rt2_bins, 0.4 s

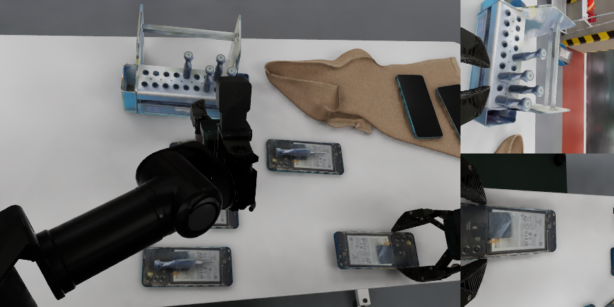R 308 -271 25, 3 57 -82, 100 -5 0, 74. L 577 99 128, 81 5 -59, 6 -100 0, 26. Camera 152 207 889, 38 -16 -91, -6 -99 15

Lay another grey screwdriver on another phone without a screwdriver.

0 127 128 123 124 127 128 106 147 129 123 128 128 129 186
